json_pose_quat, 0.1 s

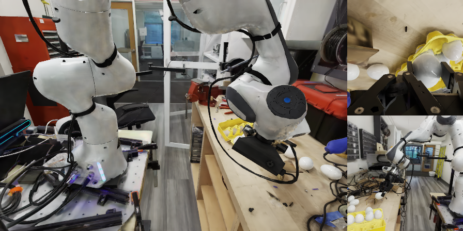R 561 20 104, 33 60 -73, -73 65 21, 44. Camera 220 -484 467, 3 90 -44, 100 -3 2
{"arm": {"position": [0.561, 0.020, 0.104], "rotation": [0.283, -0.345, 0.864, 0.232], "gripper": 0.044}}

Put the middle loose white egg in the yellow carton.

{"arm": {"position": [0.572, 0.044, 0.116], "rotation": [0.234, -0.306, 0.875, 0.292], "gripper": 0.030}}
